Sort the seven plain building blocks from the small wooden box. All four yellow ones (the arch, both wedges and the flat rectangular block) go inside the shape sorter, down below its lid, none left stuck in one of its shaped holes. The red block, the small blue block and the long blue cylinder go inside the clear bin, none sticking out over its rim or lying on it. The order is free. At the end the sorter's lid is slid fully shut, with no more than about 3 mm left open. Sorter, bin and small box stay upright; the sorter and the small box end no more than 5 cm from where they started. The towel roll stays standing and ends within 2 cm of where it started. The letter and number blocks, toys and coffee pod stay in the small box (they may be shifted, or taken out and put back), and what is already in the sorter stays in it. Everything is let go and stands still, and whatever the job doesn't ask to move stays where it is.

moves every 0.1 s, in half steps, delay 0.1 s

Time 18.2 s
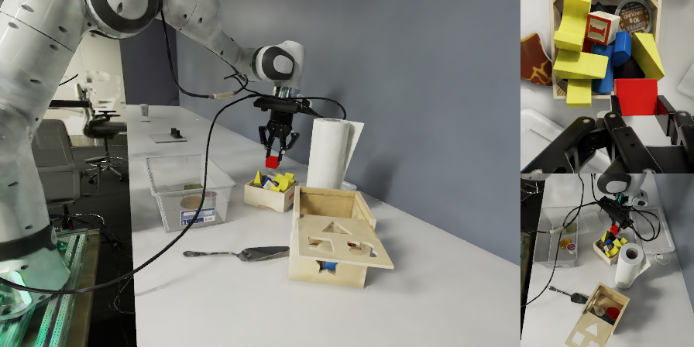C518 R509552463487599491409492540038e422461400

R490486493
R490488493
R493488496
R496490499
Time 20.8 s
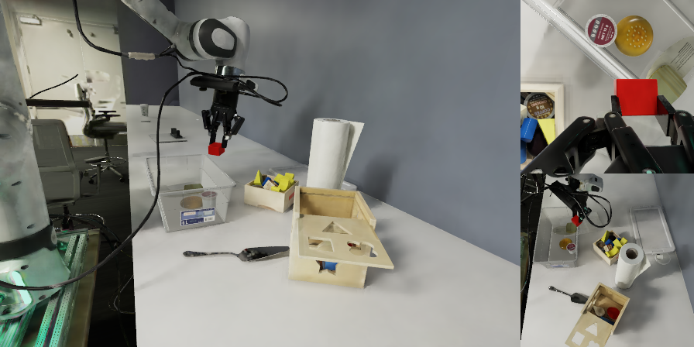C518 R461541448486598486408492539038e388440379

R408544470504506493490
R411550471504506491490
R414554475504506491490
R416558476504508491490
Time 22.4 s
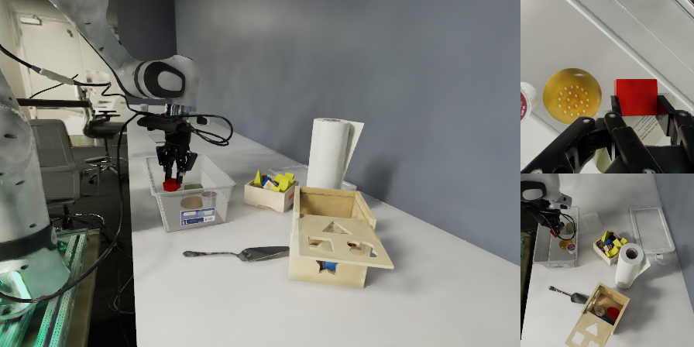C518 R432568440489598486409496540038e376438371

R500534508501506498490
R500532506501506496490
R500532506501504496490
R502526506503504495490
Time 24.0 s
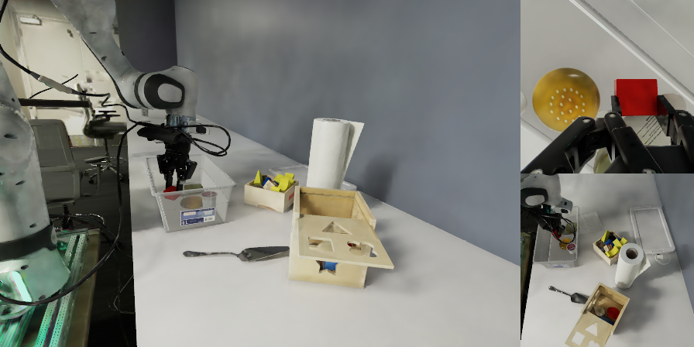C518 R432574441490599487410497543038e379438374

hold
hold
R500498500500500500514
R500498500500500500511
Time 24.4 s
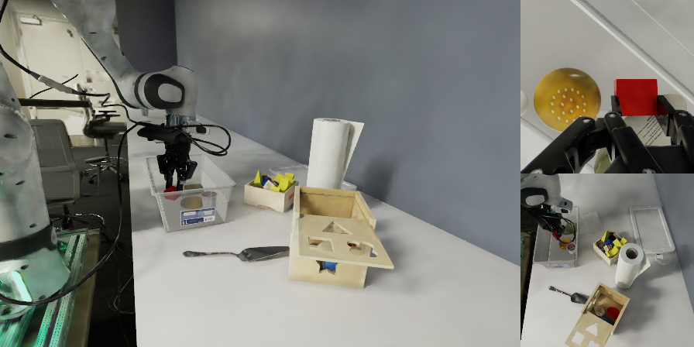C518 R432574440490599487409497542038e379438374

R500498500500500500511
R500498500500500500506
hold
hold
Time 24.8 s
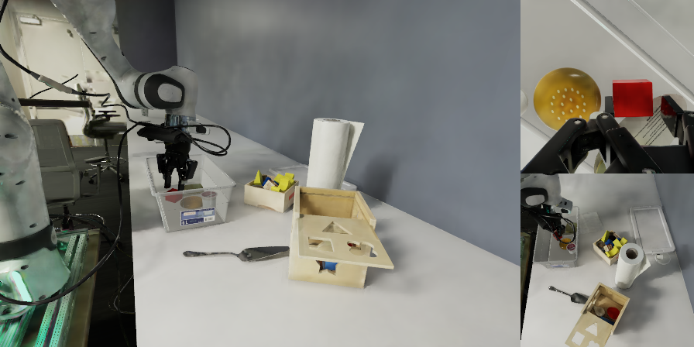C518 R432574441490599487409497542049e379438374

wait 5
R502470501
R503442503
R512416505
R518400503
R537406500
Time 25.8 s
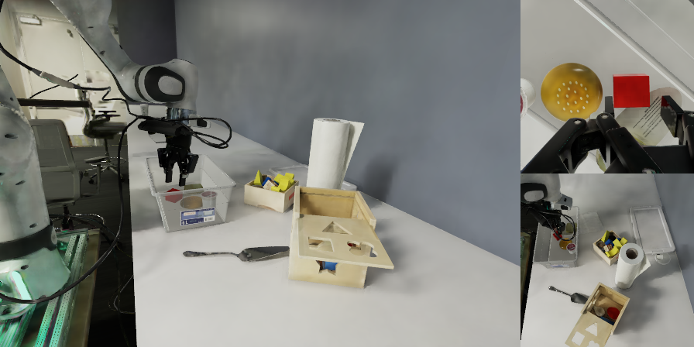C518 R433568442491599487409498542049e376438372

R555416497
R573434492501500502500
R583446491503500503500
R589456491507500502493
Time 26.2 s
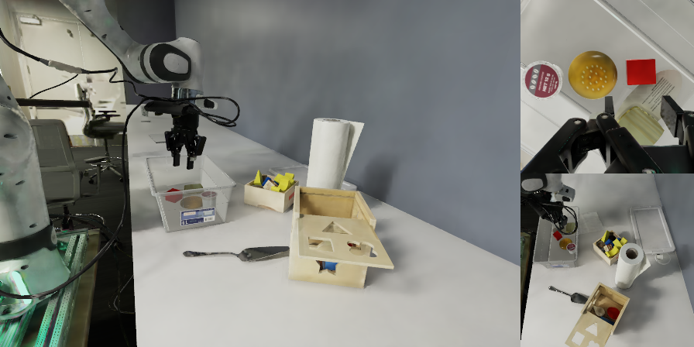C518 R441556442493599489411499545049e374438368

R593464492508500500493
R596470495508500500494
R597476497510500499500
R602480500510500497500
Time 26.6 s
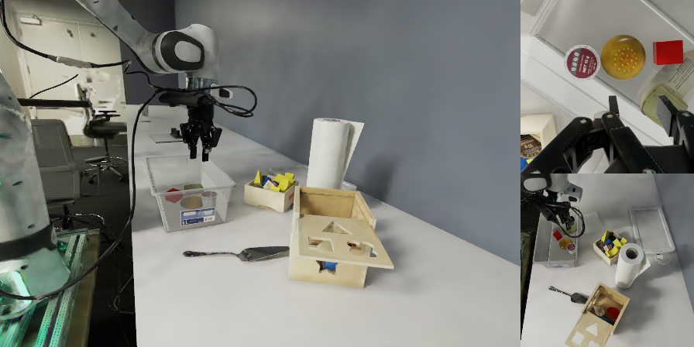C518 R454549441496600494412499548042e375438368

R604482501512502497500
R607486503513502494500
R609488504515502494500
R609492504515502494500
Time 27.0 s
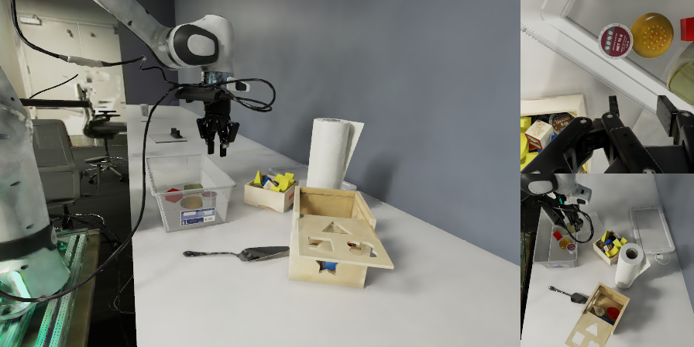C518 R469544440500600500415500552042e380438370

R609494504515502496500
R610498506517502495500
R609502510517504495500
R609506510517504495500
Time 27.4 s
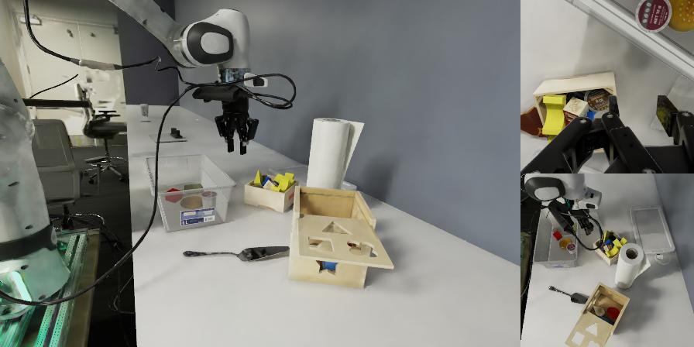C518 R482542438506600505416502555042e384439372

R609510510518504497500
R611516510518502497500
R611520510518502497500
R584520511514500498500
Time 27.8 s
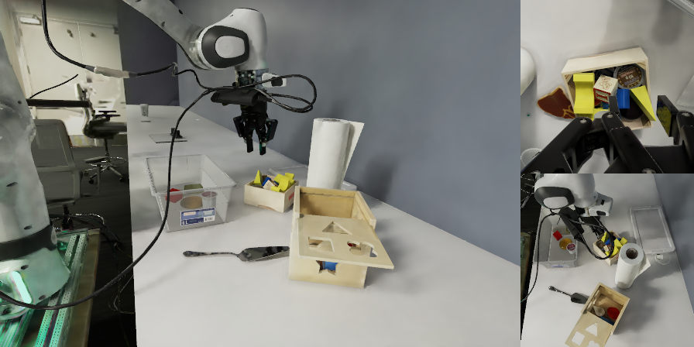C518 R498542438511599513419501559042e391440375

R576524512514500498500
R570526511512498499500
R567526510512498497500
R556524507510498499500
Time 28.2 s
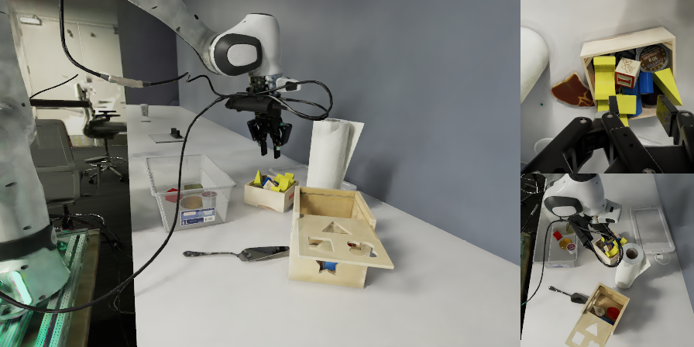C518 R506544438513598516420500561042e396441378

R546528508508498500500
R537532506508496500500
R533532507506496500500
R529532506506496500500
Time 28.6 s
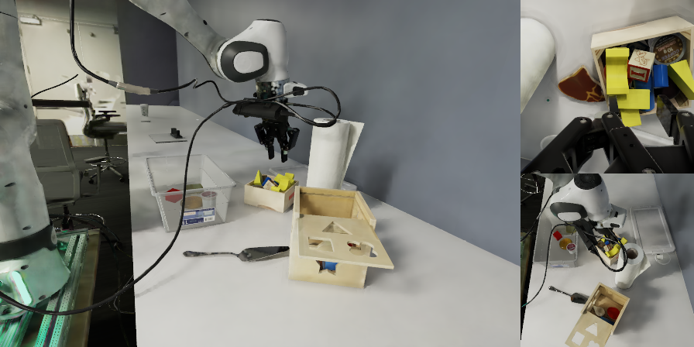C518 R511546439514597518421500561042e400442379

R528530504506496500500
R528528504506496500500
R528528502506496500500
R526526503506498500500
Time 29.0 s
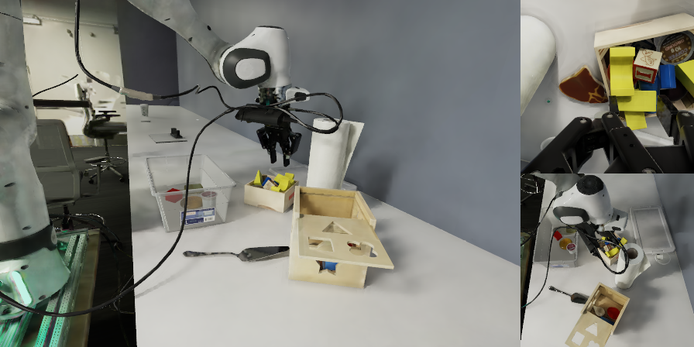C518 R513549439514597519421500562042e402443380

R524522504506496500500
R520516505506496500500
R518512503506496500500
R516510504504496501500
